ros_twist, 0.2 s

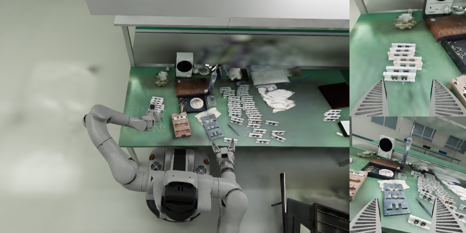R 365 -262 179, 93 -1 -37, 11 -95 30, 119. L 597 203 67, 66 -3 -75, -4 -100 0, 104. Camera -188 24 1378, 51 2 -86, 8 -100 2

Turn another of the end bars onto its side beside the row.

right_twist: {linear: {x: 0.000, y: 0.000, z: 0.000}, angular: {x: 0.00, y: 0.00, z: 0.00}}
right_gripper: {position: 0.119}
left_twist: {linear: {x: 0.010, y: 0.041, z: -0.016}, angular: {x: -0.01, y: -0.11, z: -0.10}}
left_gripper: {position: 0.105}
